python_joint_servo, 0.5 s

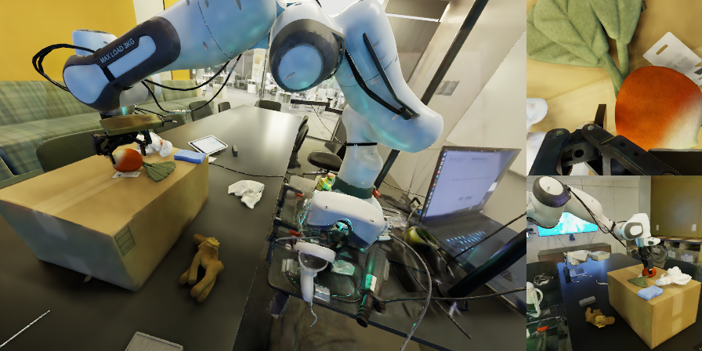R joints 40 54 -36 -75 27 126 21, 748 180 302, 11 -7 -99, 32 95 -3, 84. Camera 198 563 625, 17 -84 -52, -95 -28 15
arm.servo_j([0.694, 0.947, -0.626, -1.301, 0.479, 2.198, 0.366])
arm.gripper.move(0.084)

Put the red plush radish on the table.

arm.servo_j([0.648, 0.989, -0.591, -1.241, 0.509, 2.200, 0.335])
arm.gripper.move(0.041)
